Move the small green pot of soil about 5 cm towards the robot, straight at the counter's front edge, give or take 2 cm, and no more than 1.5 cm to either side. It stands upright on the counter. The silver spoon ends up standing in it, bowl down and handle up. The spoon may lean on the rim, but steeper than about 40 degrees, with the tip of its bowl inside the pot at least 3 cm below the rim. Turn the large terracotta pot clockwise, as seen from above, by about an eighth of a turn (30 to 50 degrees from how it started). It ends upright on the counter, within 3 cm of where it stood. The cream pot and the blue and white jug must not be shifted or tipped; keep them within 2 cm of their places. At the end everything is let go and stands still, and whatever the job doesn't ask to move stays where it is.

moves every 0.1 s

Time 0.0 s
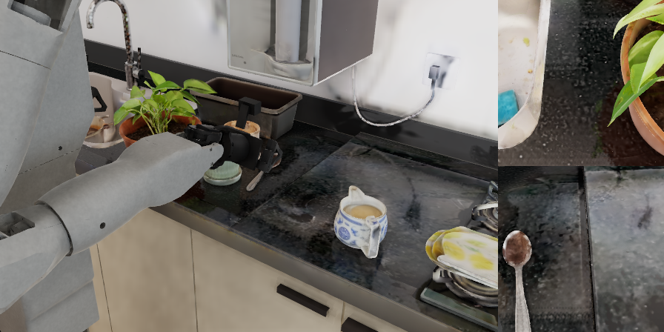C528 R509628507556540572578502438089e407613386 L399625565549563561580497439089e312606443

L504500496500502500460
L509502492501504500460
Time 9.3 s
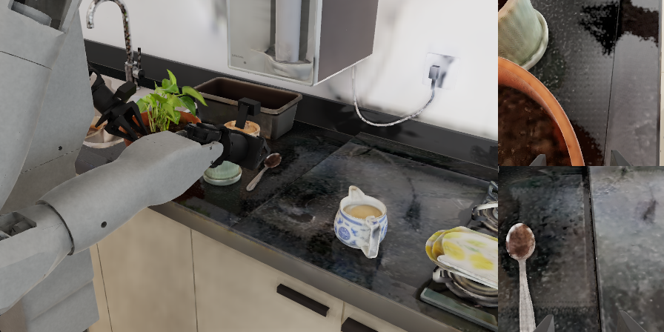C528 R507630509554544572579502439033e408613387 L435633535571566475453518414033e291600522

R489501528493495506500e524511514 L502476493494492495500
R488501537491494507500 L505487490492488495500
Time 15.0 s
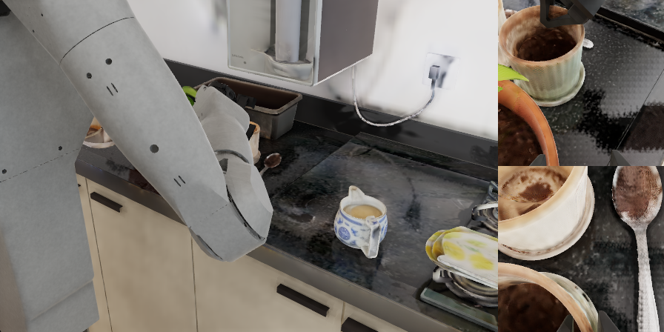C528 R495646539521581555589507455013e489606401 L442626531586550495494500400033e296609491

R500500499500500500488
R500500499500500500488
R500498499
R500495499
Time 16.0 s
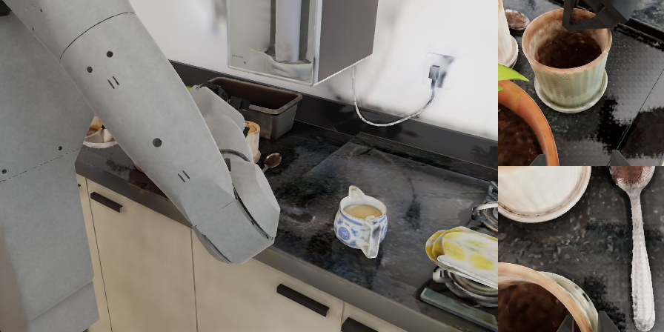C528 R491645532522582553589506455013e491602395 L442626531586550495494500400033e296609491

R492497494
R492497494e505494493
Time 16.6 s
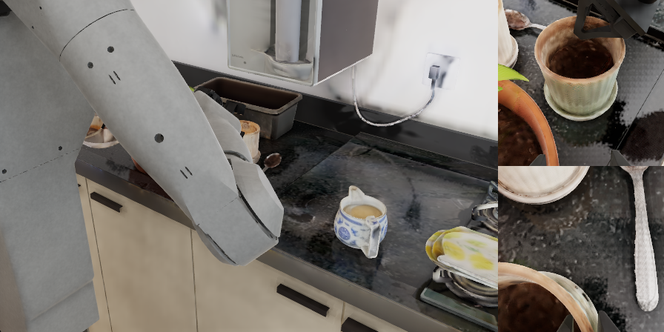C528 R489646528522582553589506454013e492601392 L442626531586550495494500400033e296609491

R496502501
R496503500
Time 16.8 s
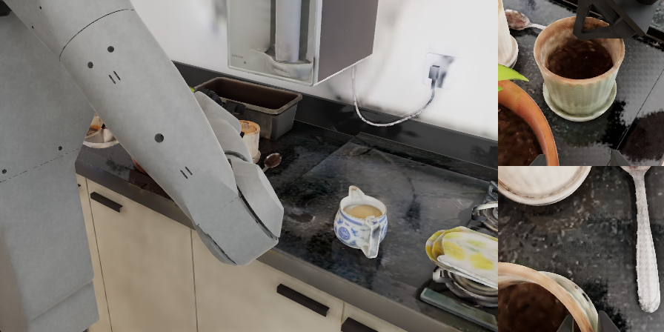C528 R489646529522581554589506454013e492600392 L442626531586550495494500400033e296609491

R498502501
R498501501
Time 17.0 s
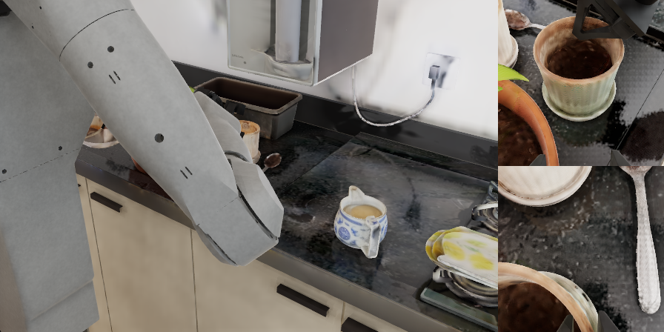C528 R489646529522581554589506454013e492600392 L442626531586550495494500400033e296609491

R498500501
R498500501
R498500501
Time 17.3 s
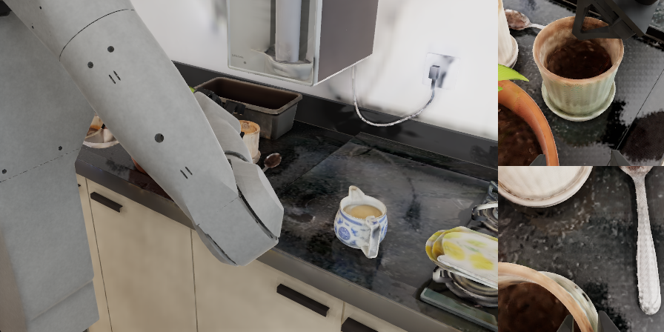C528 R489646529522581554589506454013e492600392 L442626531586550495494500400033e296609491

R498500501
hold
R497500501
R496500502
R495500503
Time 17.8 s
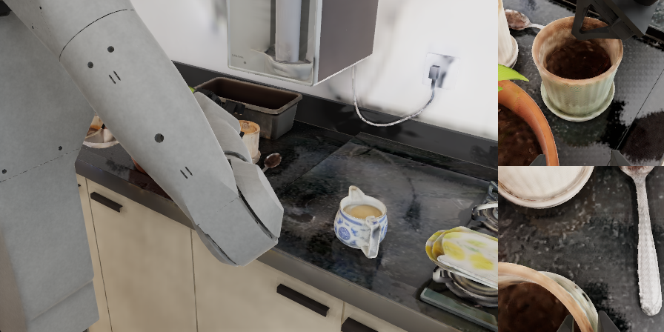C528 R489646529522581554589506454013e492601392 L442626531586550495494500400033e296609491

R494500504
R494501502
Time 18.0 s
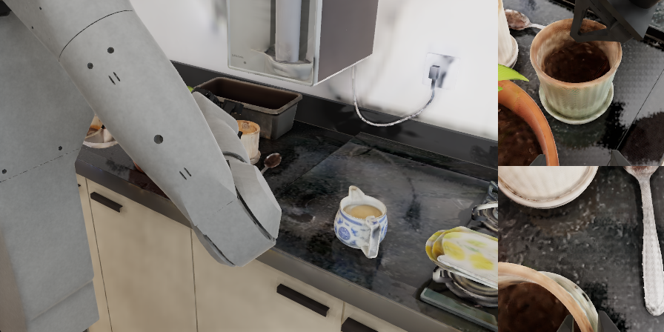C528 R487646530522581555589506454013e491601393 L442626531586550495494500400033e296609491

R496501501
R498500500
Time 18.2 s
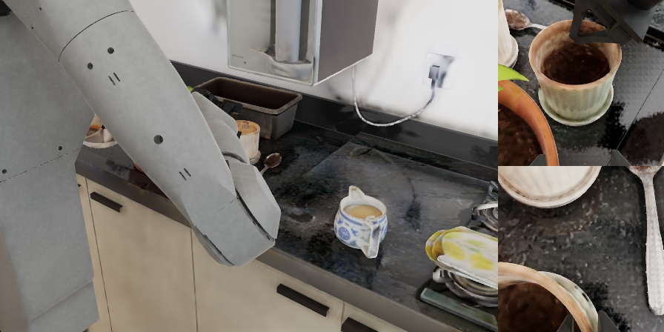C528 R487646530522581555589506455013e491601393 L442626531586550495494500400033e296609491

R498500500
R498501500
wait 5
R499500500500500500528
R499500500500500500528
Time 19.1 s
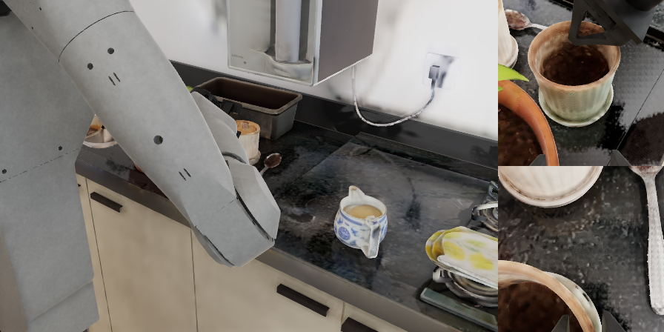C528 R486646530522581554589506455026e491602393 L442626531586550495494500400033e296609491

R500500500500500500523
R503499500500500500505
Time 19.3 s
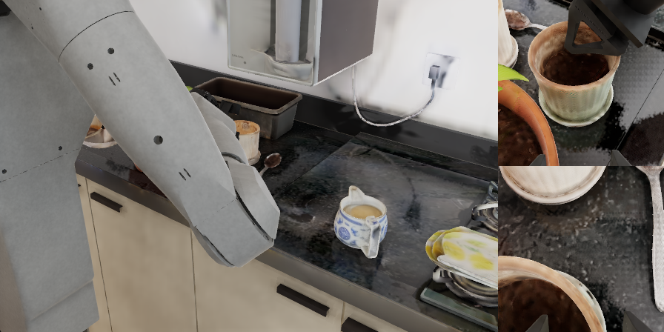C528 R486646530522581554589507455039e491602393 L442626531586550495494500400033e296609491

R503499500
R502499500
hold
R502495500
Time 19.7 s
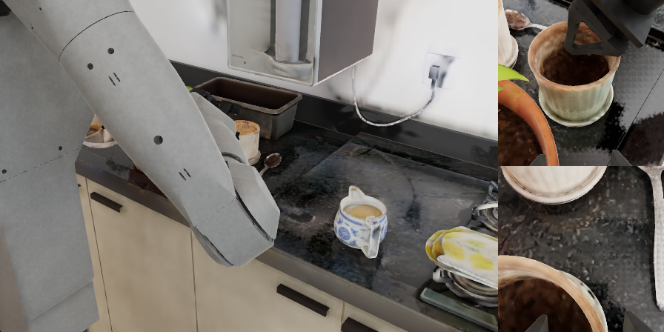C528 R486646530521581554589507455040e491602393 L442626531586550495494500400033e296609491

R502490500
R504480499
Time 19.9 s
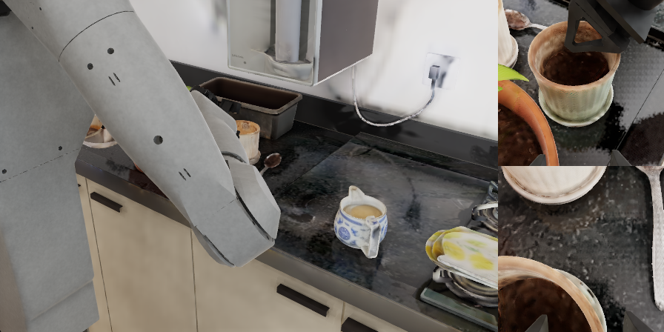C528 R486644530521582554589507455040e491601393 L442626531586550495494500400033e296609491

R505471499
R515474497504499498500
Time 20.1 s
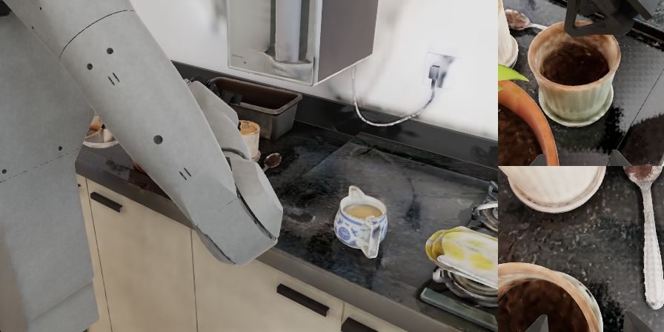C528 R487638530520581555589508456040e493600393 L442626531586550495494500400033e296609491

R523481495506499497500
R520492492503500497500
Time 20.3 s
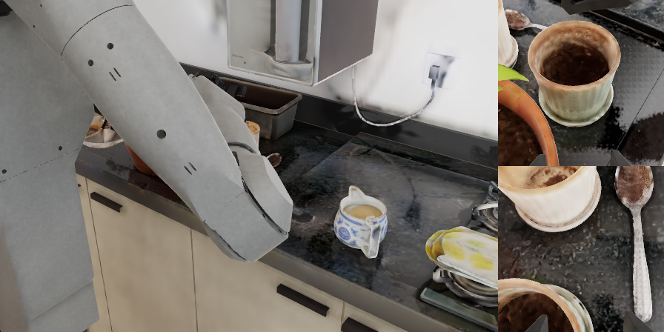C528 R492634529522578559590508457040e496597390 L442626531586550495494500400033e296609491

R519498492503500497500
R515502494505498498500
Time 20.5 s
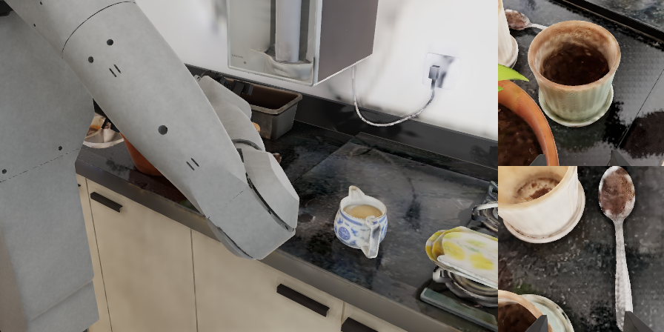C528 R494633529522575562590509458040e498595388 L442626531586550495494500400033e296609491

R517503491504498498500
R517503491502499498500
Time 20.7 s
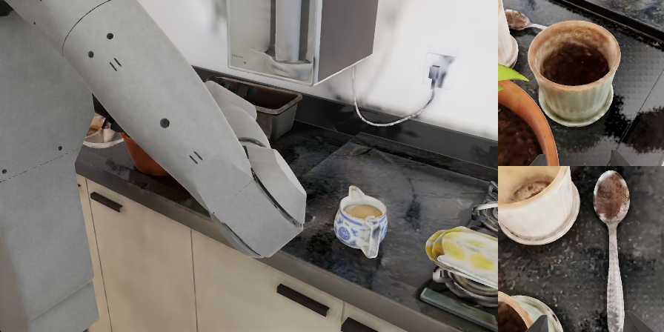C528 R497634528522573565591509459040e500592385 L442626531586550495494500400033e296609491

R514502494502500498500
R510502496
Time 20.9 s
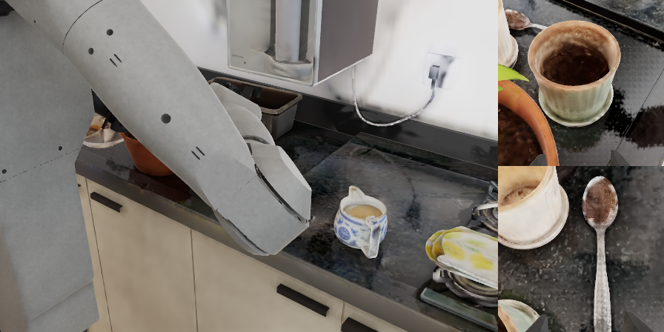C528 R500633527523572566591508459040e501590384 L442626531586550495494500400033e296609491

R507502496501500499500
R508501496
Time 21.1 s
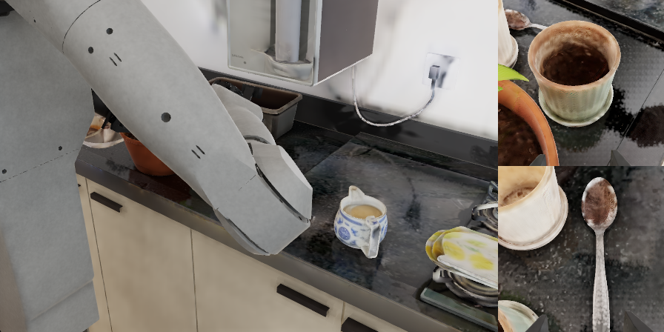C528 R500634527522571566591509460040e501589383 L442626531586550495494500400033e296609491

R510501496501500499500
R510502496502500498500
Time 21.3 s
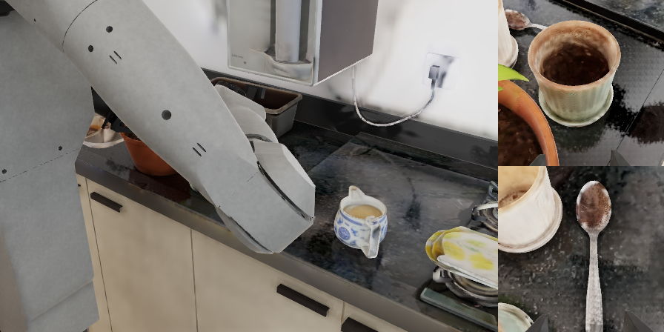C528 R502633527523570568591509460040e502588382 L442626531586550495494500400033e296609491

R507502496
R503503496
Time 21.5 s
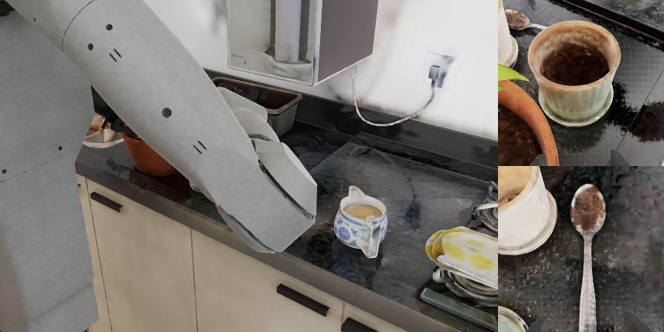C528 R503634526523570568591508460040e502587381 L442626531586550495494500400033e296609491

R501502498
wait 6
R501507502
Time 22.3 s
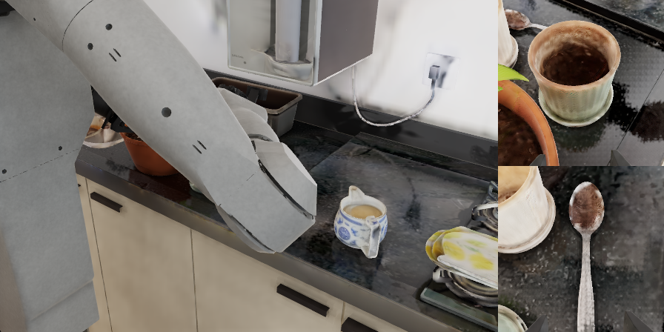C528 R504634526524570568591508460040e502587381 L442626531586550495494500400033e296609491

R502514504
R504526508498501501500
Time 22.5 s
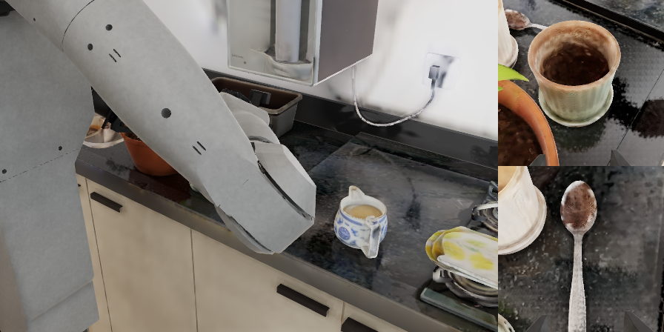C528 R505638526524570567591507459040e501588382 L442626531586550495494500400033e296609491

R501534511498500502500
R501524510
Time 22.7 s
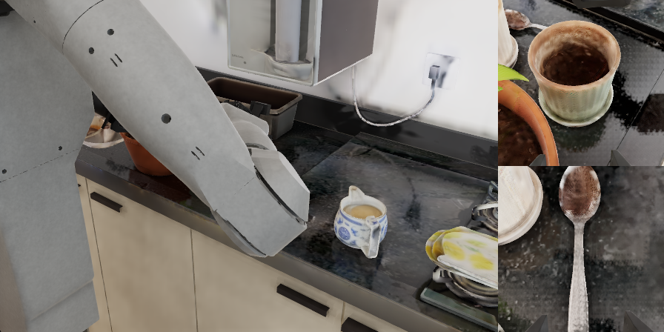C528 R505645527523571566591508459040e500591384 L442626531586550495494500400033e296609491

R503523510499501501500
R503526511
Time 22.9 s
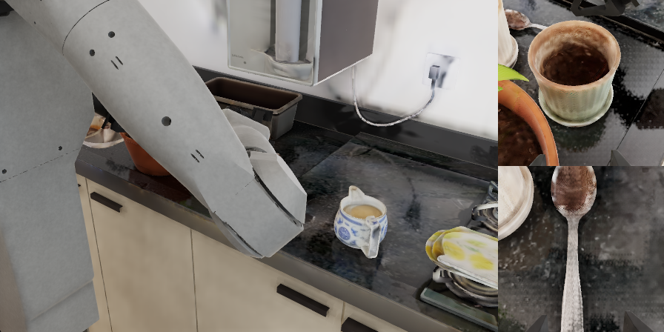C528 R507650529524572565591508459040e499593386 L442626531586550495494500400033e296609491

R500521511
R498518508e490512509
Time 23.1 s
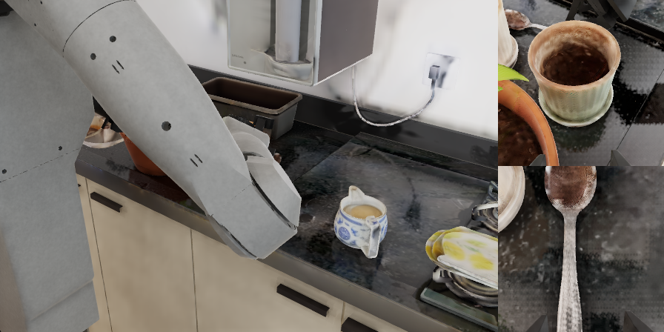C528 R507654530524572565591508458040e497595388 L442626531586550495494500400033e296609491

R500516508e490511509
R499516508
